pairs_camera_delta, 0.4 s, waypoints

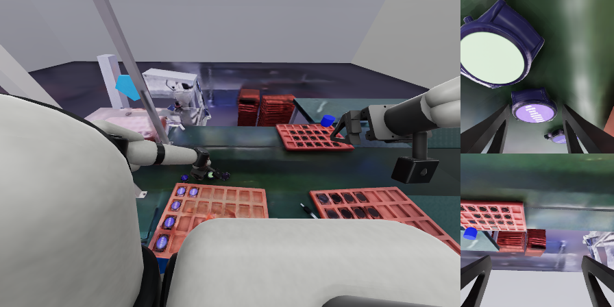R 303 -43 319, -1 17 98, -100 3 -1, 89. L -171 119 714, -30 60 74, -32 67 -67, 53. Base. Camera 598, 1 -70 -71

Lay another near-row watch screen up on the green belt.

R: rotation rx=+0.1 ry=+0.0 rz=+0.0 grip=+1 | L: position x=+4 y=-23 z=-22 rotation rx=+0.1 ry=+0.7 rz=+0.3 grip=+1 | base forward=+0 left=+0 turn_left=+0.0
